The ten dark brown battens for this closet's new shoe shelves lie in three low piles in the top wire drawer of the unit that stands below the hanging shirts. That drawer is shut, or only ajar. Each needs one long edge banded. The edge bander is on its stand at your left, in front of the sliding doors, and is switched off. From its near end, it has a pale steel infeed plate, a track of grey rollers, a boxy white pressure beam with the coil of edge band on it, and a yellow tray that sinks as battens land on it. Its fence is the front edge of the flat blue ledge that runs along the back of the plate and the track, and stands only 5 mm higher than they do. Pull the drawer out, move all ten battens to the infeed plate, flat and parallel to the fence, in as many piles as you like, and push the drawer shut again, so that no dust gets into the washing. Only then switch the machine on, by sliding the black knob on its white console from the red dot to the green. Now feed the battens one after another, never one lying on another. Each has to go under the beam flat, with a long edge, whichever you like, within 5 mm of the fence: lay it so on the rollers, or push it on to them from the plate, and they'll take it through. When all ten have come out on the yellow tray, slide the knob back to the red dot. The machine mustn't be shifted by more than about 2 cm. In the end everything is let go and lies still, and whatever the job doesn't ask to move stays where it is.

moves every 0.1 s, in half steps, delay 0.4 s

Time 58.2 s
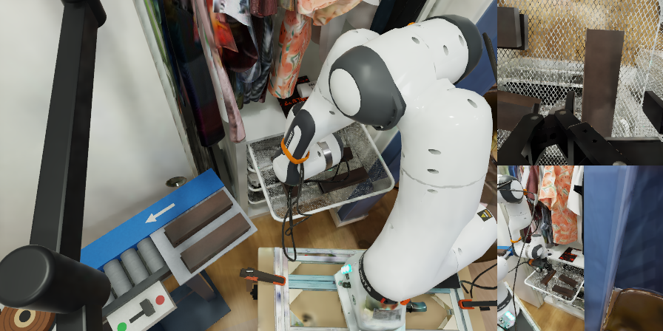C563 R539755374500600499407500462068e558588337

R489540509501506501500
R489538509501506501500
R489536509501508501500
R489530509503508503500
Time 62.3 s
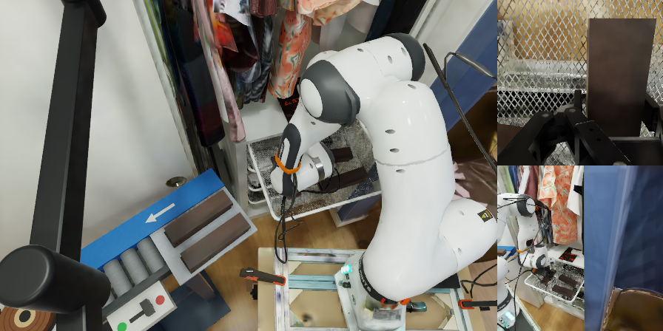C563 R538777377500600500406500466046e552608350

hold
hold
hold
hold
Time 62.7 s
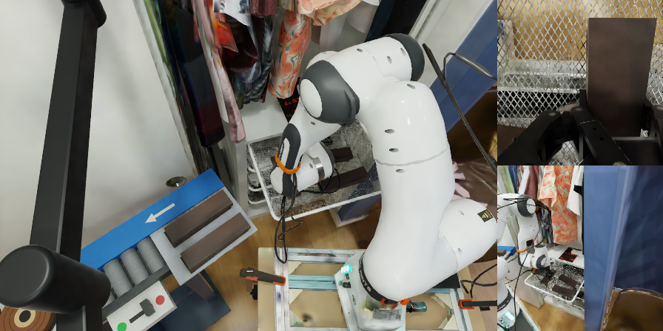C563 R538777377500600500406500466046e552607350

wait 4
R500484500
R500468500
R501442496
R503416494
R505388486
R510370477
R509358467496498496490
R505354462496494496490
R489346447496486496490
R475342436497478497490
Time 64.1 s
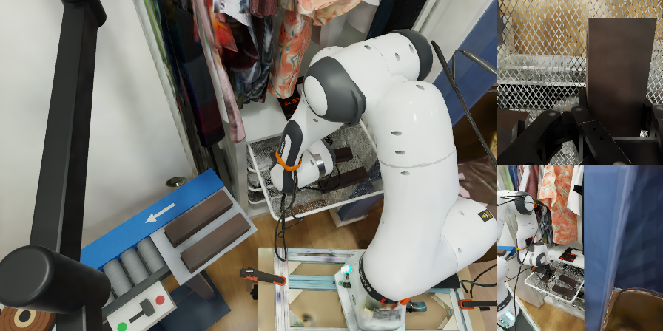C563 R537771378499600502406499466046e553602347

R470354432497474497490
R472366433498474496490
R488404445498482496490
R503438459497488497490
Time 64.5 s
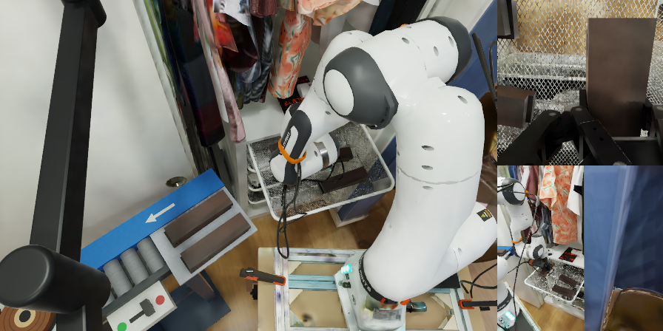C563 R534752376499600501407499462046e558587334

R514464470497496497490
R519480477
R516484480
R515484481
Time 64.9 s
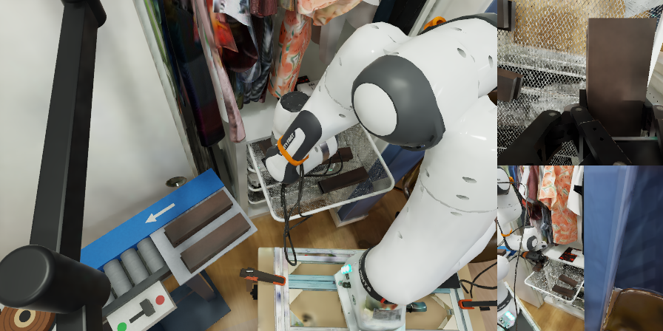C563 R528738371499600502412499453046e562577323

R512482487
R508484491
R504488496
R501494499
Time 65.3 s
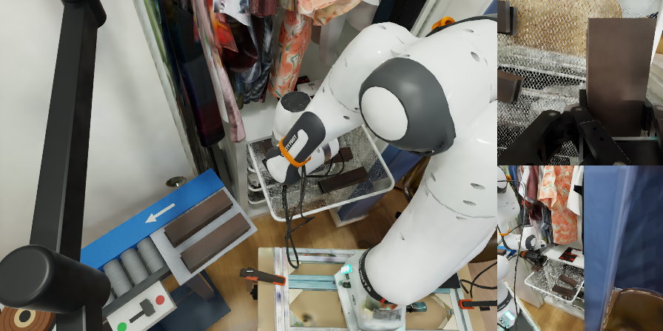C563 R529737369499600501412500453046e563575320

hold
hold
R499504501
R499504501
